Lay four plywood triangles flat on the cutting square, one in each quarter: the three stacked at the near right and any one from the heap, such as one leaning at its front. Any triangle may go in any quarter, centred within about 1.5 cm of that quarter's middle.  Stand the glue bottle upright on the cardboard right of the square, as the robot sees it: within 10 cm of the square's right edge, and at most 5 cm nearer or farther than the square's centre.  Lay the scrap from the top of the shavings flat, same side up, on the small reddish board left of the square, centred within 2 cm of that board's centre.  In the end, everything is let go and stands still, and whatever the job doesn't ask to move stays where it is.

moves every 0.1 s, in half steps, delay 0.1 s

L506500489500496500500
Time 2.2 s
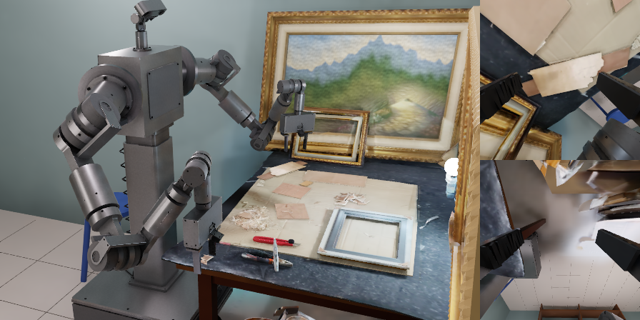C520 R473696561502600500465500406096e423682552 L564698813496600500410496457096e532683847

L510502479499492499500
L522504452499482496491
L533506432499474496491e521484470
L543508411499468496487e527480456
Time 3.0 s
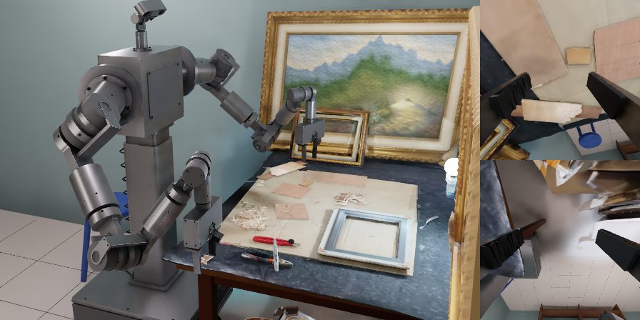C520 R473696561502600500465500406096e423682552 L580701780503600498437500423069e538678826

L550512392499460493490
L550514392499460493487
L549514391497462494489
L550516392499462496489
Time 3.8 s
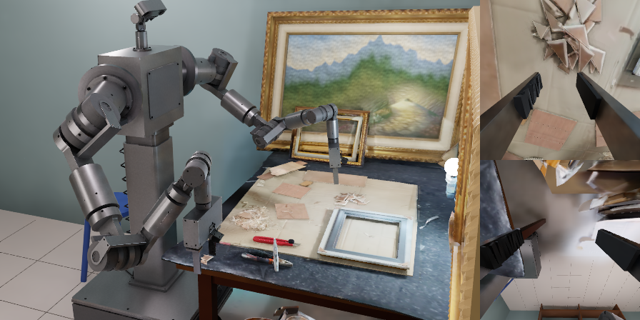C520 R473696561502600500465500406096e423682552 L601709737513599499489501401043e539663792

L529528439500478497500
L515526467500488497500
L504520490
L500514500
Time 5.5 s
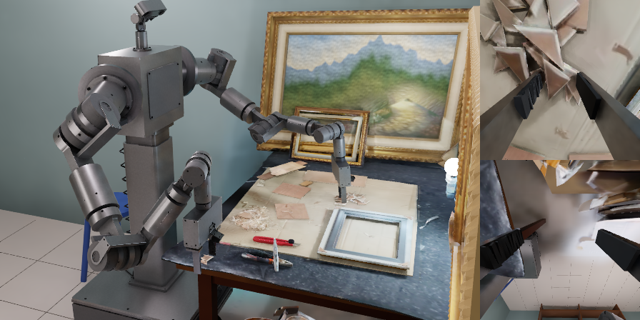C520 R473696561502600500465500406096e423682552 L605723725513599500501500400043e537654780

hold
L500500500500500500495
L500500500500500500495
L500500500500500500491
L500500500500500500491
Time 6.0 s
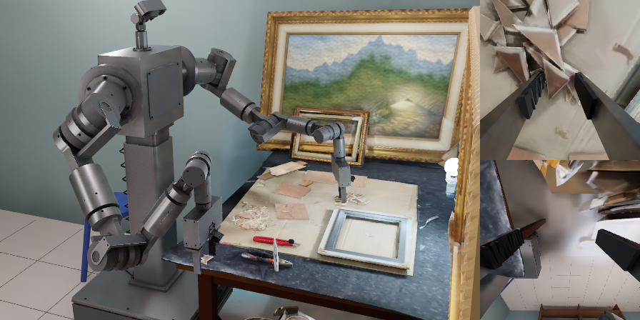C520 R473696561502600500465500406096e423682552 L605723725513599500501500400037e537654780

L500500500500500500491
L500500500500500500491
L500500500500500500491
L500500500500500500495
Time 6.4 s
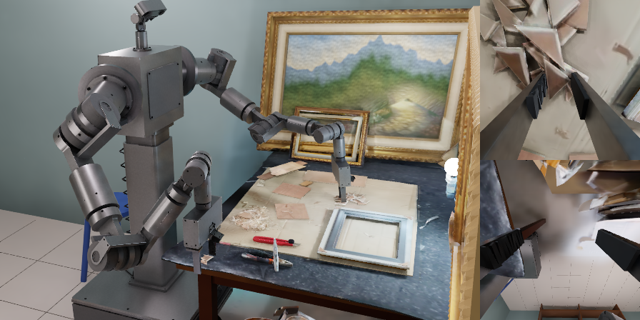C520 R473696561502600500465500406096e423682552 L605723725513599500501500400029e537654780

L500500500500500500495
L500500500500500500495
L500500500500500500505
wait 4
L499486499
L499474499
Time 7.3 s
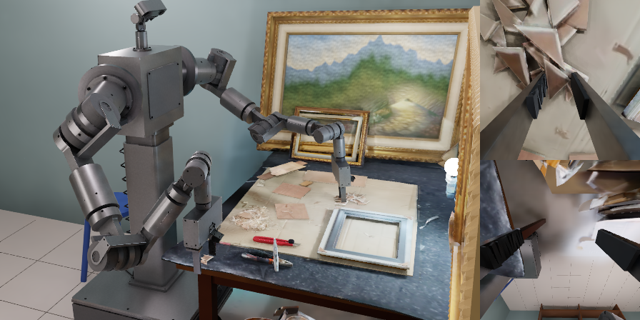C520 R473696561502600500465500406096e423682552 L605722725513599500501500400029e537655780

L474466492501512501500
L452460483501524504500
L419472471501540504500
L395482464501552507500
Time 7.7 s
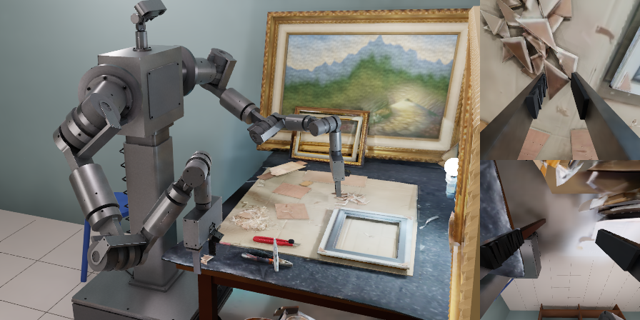C520 R473696561502600500465500406096e423682552 L597715723511599500487501401029e535656780

L382496463504558510500
L381502461504558510500
L387514461503554508500
L394522466503552508500
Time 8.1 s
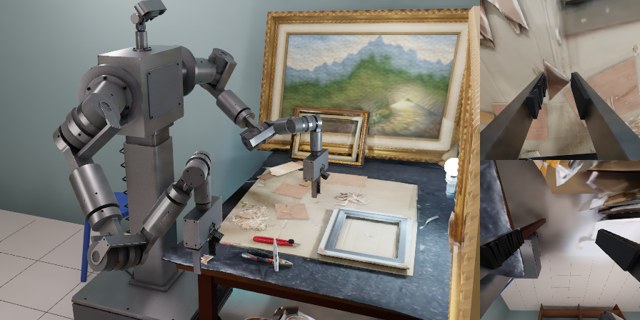C520 R473696561502600500465500406096e423682552 L572714715504600499447501415029e528664779

L421530475503540506500
L448536482501526504500
L473530493500512503500
L493522499
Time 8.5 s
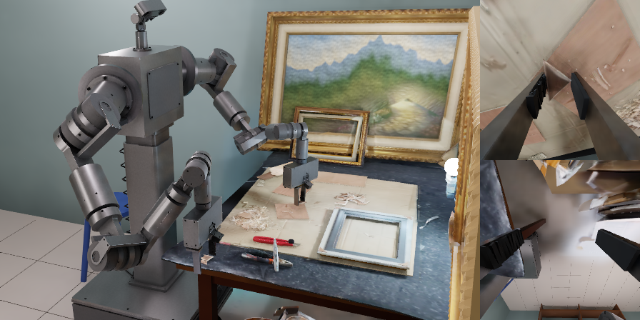C520 R473696561502600500465500406096e423682552 L557720710500600500427500432029e522668777

L500512500
hold
hold
hold
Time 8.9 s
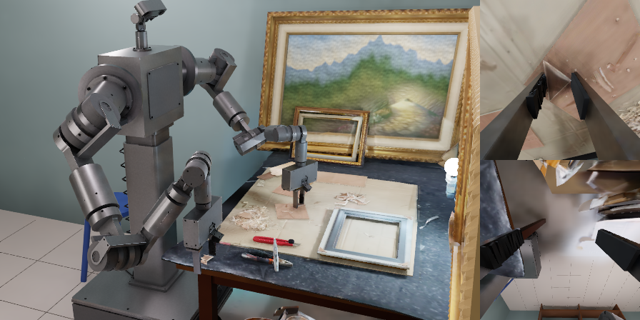C520 R473696561502600500465500406096e423682552 L557722710500600500426500432029e521669778

hold
L500500500500500500514
L500502500500500500511
hold
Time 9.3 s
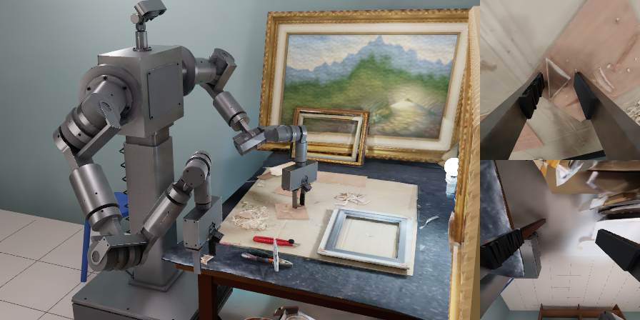C520 R473696561502600500465500406096e423682552 L557723710500600500426500432040e521669778

hold
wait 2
L497486500
L496474499
L470458488500496500511
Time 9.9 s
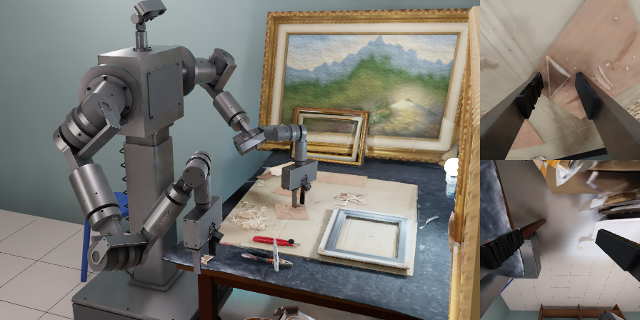C520 R473696561502600500465500406096e423682552 L556720710500600500426500432041e520668777

L443448478500494500511
L413458465499492499500
L389472458500488500500
L379486457500488500500e449506472
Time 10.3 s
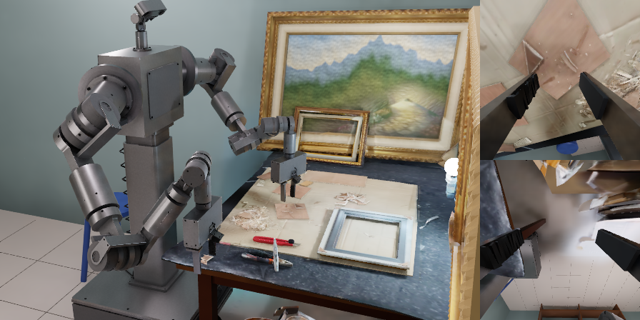C520 R473696561502600500465500406096e423682552 L542712705500600500431500428051e515668772

L379494457500490500500e450506476
L382508460500490500500
L379516457500490500500
L399528465500492500500
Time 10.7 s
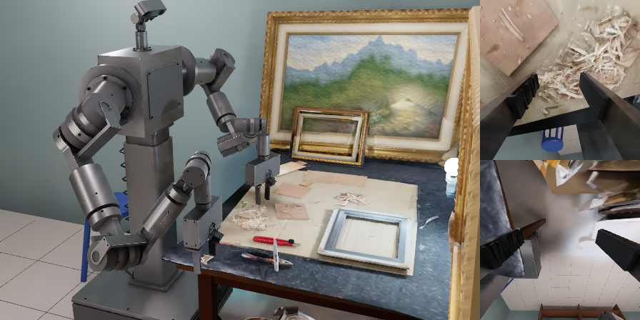C520 R473696561502600500465500406096e423682552 L513712695500600500438501421051e502670766

L422536474500492500500e476506496
L457534486e506502506
L491530497
L500516500
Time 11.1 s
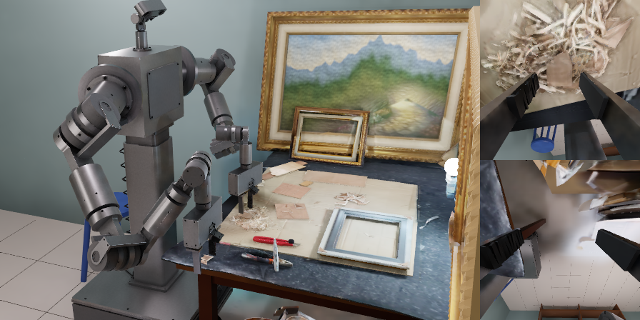C520 R473696561502600500465500406096e423682552 L503718691500600500441500419051e496670765

L499504501
hold
hold
L500510500
L500518500
